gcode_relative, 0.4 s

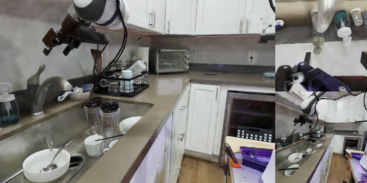R 772 -11 273, 70 3 -72, 2 100 5, 88. Camera 233 519 302, 35 -90 -24, -93 -36 1

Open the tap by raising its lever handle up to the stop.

G91 G1 X22.0 Y-8.4 Z-16.4 A-1.0 B-3.0 C-0.6 S87.7
